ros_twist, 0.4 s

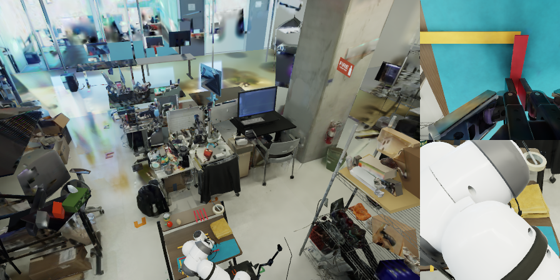R 541 -10 24, -1 -34 -94, 100 0 -1, 11. Camera -528 370 2040, 77 -27 -57, -33 -95 0

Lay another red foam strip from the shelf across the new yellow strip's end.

twist: {linear: {x: -0.001, y: 0.000, z: 0.000}, angular: {x: 0.00, y: 0.00, z: 0.00}}
gripper: {position: 0.000}
